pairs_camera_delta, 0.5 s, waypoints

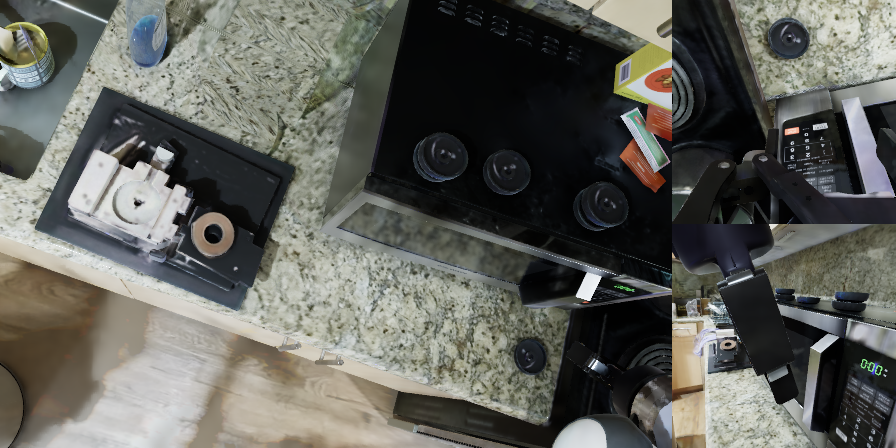R 364 194 860, -5 -10 99, -85 -53 -9, 72. Camera 1006, 24 -21 -95

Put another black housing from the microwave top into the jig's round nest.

position x=+0 y=-62 z=-142 rotation rx=+3.7 ry=-1.7 rz=-8.5 grip=-1
